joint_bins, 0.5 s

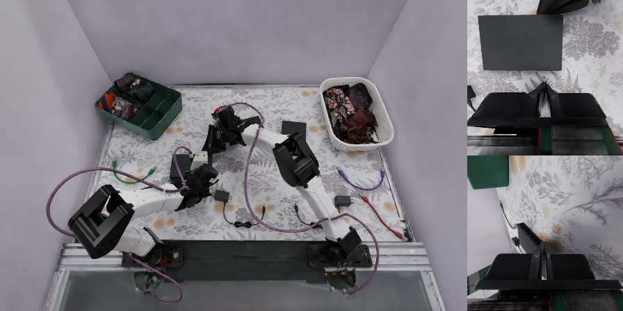R joints 39 146 115 -16 -30 46, 399 162 17, 14 76 -64, 16 -65 -74, 0. L joints -44 79 29 -7 -29 -34, 246 159 19, 69 2 -73, 0 -100 -2, 9. Camera -188 19 950, 52 2 -85, 0 -100 -2

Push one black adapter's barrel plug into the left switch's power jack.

128 127 126 129 128 129 0 129 127 129 127 130 129 0
